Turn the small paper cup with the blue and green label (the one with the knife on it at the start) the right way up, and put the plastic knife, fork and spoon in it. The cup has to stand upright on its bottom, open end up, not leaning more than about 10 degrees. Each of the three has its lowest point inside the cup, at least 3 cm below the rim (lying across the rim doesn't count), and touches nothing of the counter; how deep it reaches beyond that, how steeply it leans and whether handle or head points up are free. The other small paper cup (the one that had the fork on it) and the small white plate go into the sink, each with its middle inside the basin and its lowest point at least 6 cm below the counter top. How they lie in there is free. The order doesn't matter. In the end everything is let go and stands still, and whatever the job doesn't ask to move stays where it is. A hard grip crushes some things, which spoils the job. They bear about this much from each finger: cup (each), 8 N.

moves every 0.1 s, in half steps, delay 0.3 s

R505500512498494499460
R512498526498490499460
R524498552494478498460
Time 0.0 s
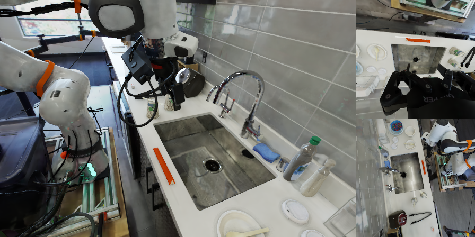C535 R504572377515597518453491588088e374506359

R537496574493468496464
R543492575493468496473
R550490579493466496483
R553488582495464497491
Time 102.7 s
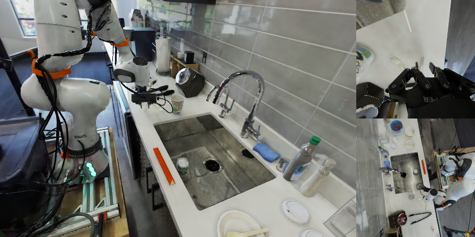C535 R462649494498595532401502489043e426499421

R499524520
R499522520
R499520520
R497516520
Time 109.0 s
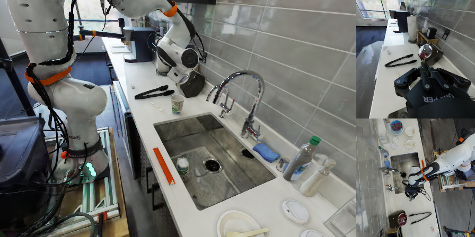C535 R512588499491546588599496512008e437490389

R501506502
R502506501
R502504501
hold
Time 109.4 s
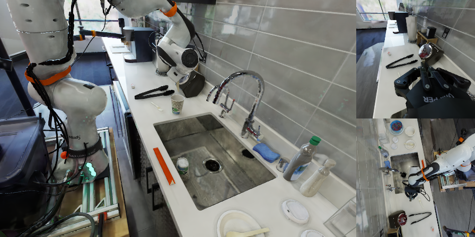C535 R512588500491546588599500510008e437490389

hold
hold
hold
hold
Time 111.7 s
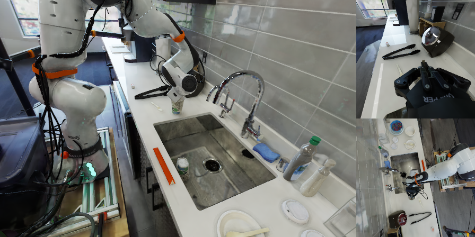C535 R511616499487548587599503513008e445497409

R509512504505504495493
R509508504505504495493
R509504504503502495493
R509502504503502495521
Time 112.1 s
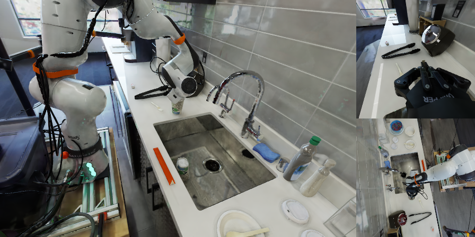C535 R511619499488549587599503512008e446498411

R507498504503502495521
R507498504503502495520
R506498502503504495511
R506498502503504495500
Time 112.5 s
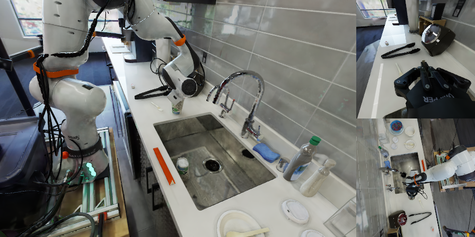C535 R511620499488548587599503513013e447499412

hold
hold
R499502498
R497502497
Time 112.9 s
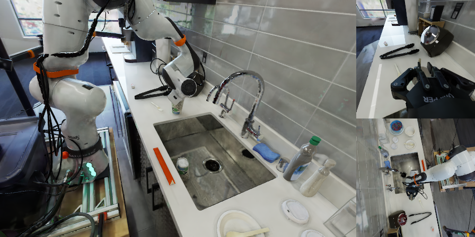C535 R512619500489547588599501512029e447499412

R497502497
R497502497
hold
hold
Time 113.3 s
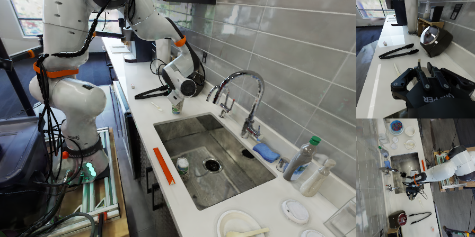C535 R512619500490547588599500511029e447499412

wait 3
R501490490
R503482480
R503454457
R504430437
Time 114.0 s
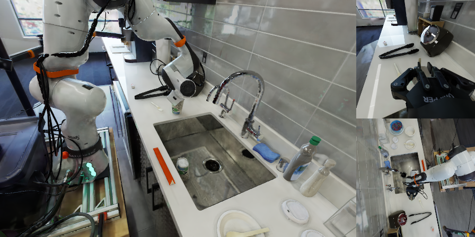C535 R512620500490547588599500511029e447499412

R487412424492496498500
R467404419486494496500
R436420428479492493514
R411438436474490489514
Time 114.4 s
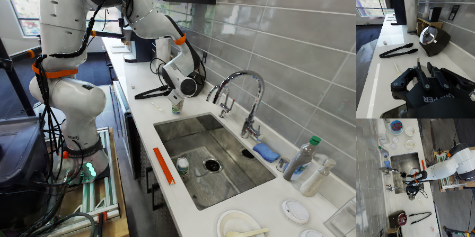C535 R513616495491548587599498511029e445496407

R411462452476490490512
R402476481472488489500
R401486501466488487500
R419492510471490491500
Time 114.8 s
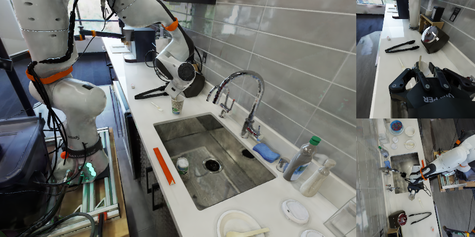C535 R508607485492558581599494514041e438490390

R421496527471488491500
R426500537470488490500
R435504537470490490500
R438522546468488490500
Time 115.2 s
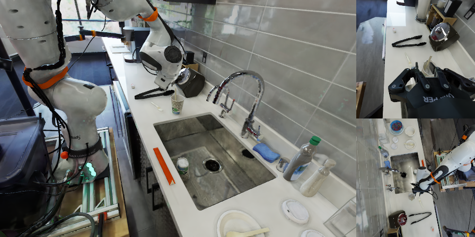C535 R495604485492570571597489521043e432488380

R443538551466488489500
R460544543469490492500
R473562547467490491500
R484574554465488493500
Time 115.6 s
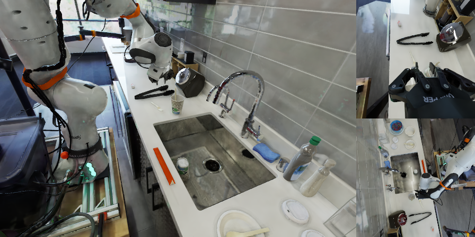C535 R485605491493580560595487530043e429488381

R490576553467488493500
R491586560465488493500
R490590562463488492500
R489586559464488495500
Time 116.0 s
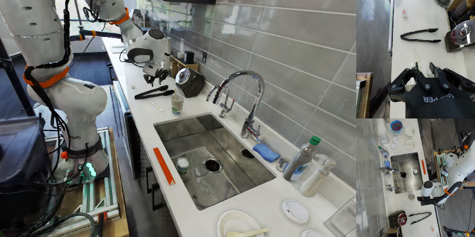C535 R479611497493588547591487538043e429489389

R486588561464488495500
R484588560462486496500
R488582555462488494500
R491576549464488495500
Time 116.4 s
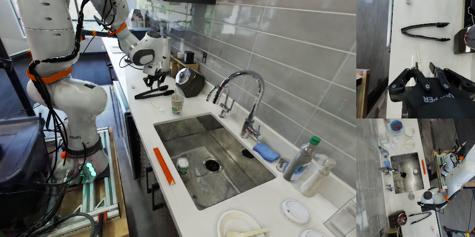C535 R476621504496594533588488546043e432492402

R500570541469490494500
R504560532470492494500
R509550523472494495500
R510542517477496494500
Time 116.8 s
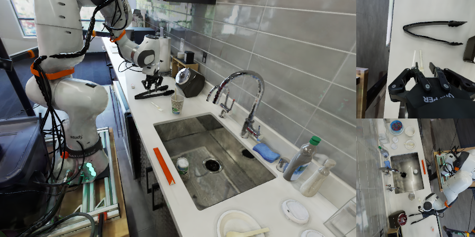C535 R471631512496598519584493554043e434497415

R511534513479498494500
R510530509481498495500
R511528505481498495500
R511526505481498495500
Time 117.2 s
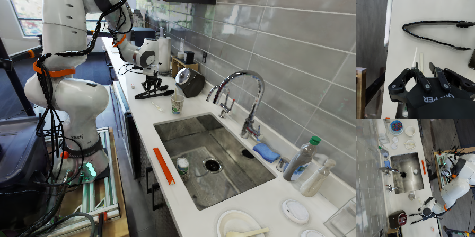C535 R470637517497599511581496558043e434502424

R512526503481498495500
R512524501483498494500e505524530
R513520497485500494500
R512516495486500496500
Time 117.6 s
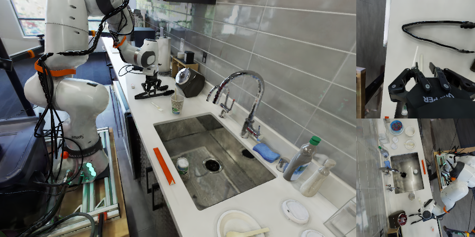C535 R469640519497600507580498560043e433504427

R510512492488502497500
R513510491490502497500
R513510489490502497500
R513510489490502497500
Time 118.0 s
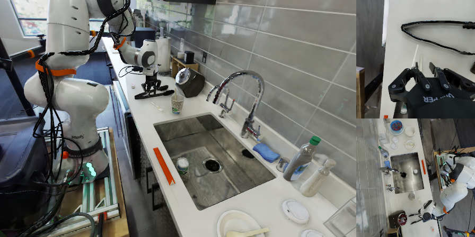C535 R469641520499600504579498561043e433506429

R510510492490502497500
R509508496494500498500
R504504499
hold
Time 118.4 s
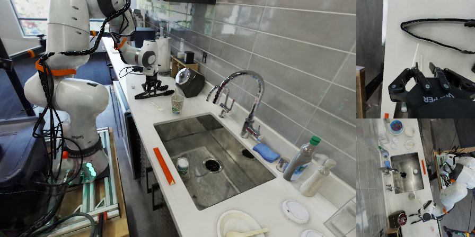C535 R470642519500600502580499560043e434506430

hold
hold
hold
R498510499
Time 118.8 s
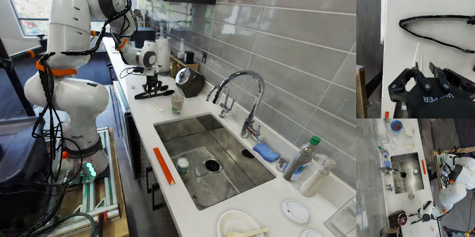C535 R471643519500600500580500560043e434507431

R498522501500496500500
R497538503
R497548505
R497550510502494501500
R498546514504494501500
R500532515506494500500
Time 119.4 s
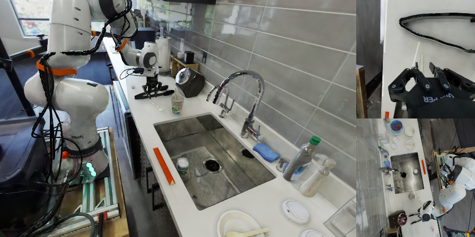C535 R471645518500600498580501560043e434508432

R500526515506496500500
R500522515508496500500
R501522513508496502500
R499518512508496502500
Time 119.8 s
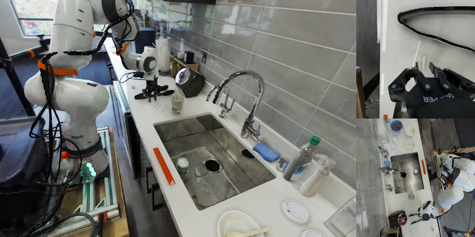C535 R470651518500600497579502561043e435511435

R499520512506496502500
R499520512506496502500
R498518514508496502500
R498516514508498502500
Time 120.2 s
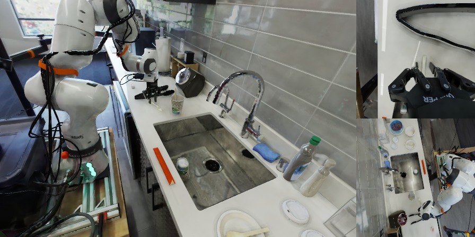C535 R471654518500600497579502561043e435512436

R499512512508498502500
R499508512508498502500
R496504514508498502500
R496504514508498502500
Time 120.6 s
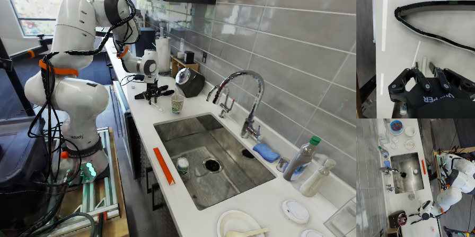C535 R471655518500600496579502562043e435513437

R496504514508498502460
R497504510506498502460
R497504503504498501460
R498502499502500501470
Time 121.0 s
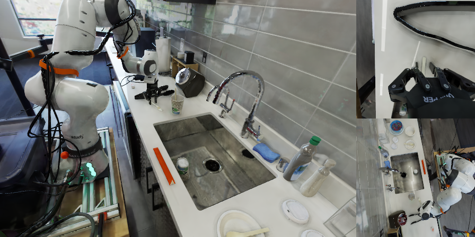C535 R471656518501600498578501562042e435514437

R497502497500500500479
R497502495500500500488
R497502495500500500492
R497502495500500500492
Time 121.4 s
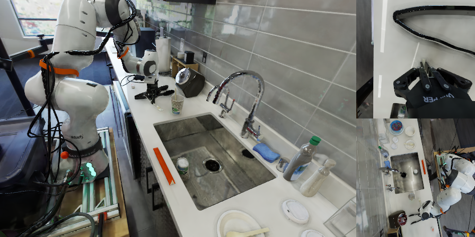C535 R471656520500600500578500563011e436514438

R497502495500500500492
R497502495
R497502495
R497502495
R497502495
R497502495
R497502495
R497502495
R497502495
R497502495
R497502495
R497502495
R497502495
R497490495
R497476495
R503438497506502502492
R506402500511504505492
R516364502525510508492
R522340502534514511492
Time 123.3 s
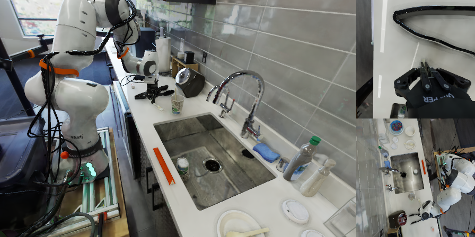C535 R471656520500600500578500563009e436513437

R527330499542516513492
R528330495546516514492
R525334492548518514492
R522338493548518514492
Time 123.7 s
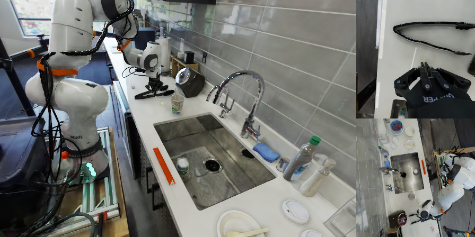C535 R474640524497599513581495558009e436507429

R522340495548518514492
R521340499548516514492
R522340502548516513492
R522340502548516513492
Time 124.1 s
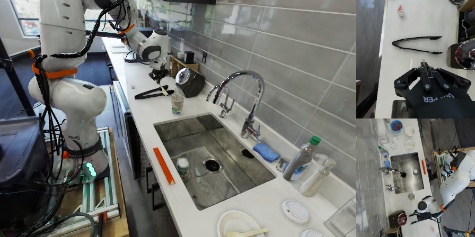C535 R480617526492592539587488547009e437497414

R527348501548516514492
R530356497548516514492
R544390482544512515492
R554420468541508517492
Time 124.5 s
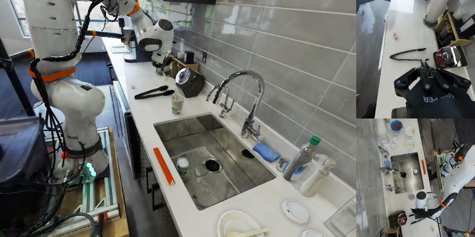C535 R486595528491578562593484534009e434492403

R551448464535504517492
R557466457534502519492
R559474455534502519492
R557478455537502518492
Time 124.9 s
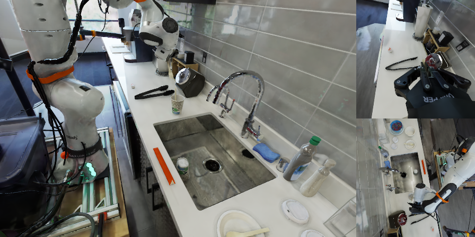C535 R495580526493562578596483522009e433490396

R549492447539500518492
R538506440539500518492
R528514441537500518492
R516518444533498517492
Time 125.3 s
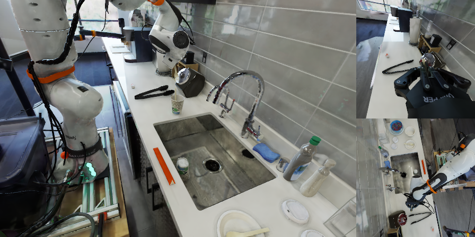C535 R505579519492548588598488515009e435490394

R506514452529498516492
R500510459526498513492
R498504467524498510492
R496500474520496509492
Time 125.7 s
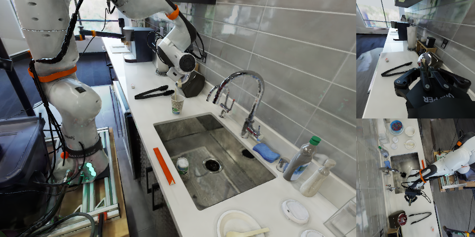C535 R511584508491532594599493511009e439491394

R497496481518496509492
R496492484514496508492
R497490487514496508492
R497490489514496508492
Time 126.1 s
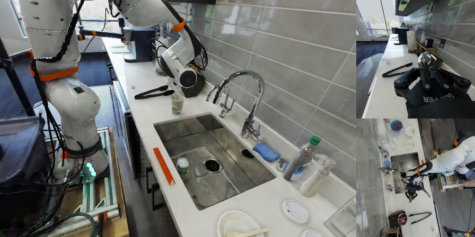C535 R512588503491524597599497510009e442491394

R497490487515496506492
R497492487513496505492
R496488491511496505492
R497484497509496504492
